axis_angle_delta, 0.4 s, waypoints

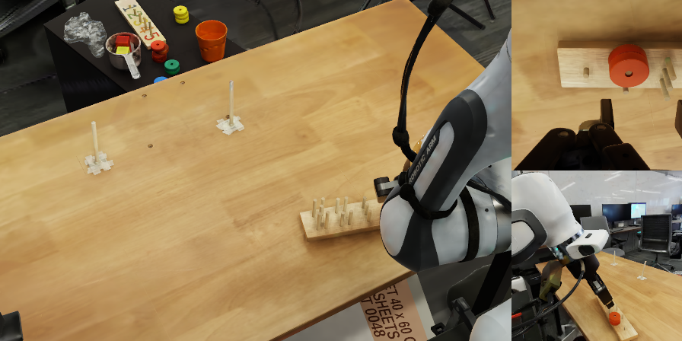R 390 -84 105, 42 -9 -90, 23 97 1, 44. Camera -156 437 1003, 59 -28 -76, -44 -90 0

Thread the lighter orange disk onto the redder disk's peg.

position: 0.1 -0.1 0.2; rotation: 0.95 -0.14 -0.27 0.3
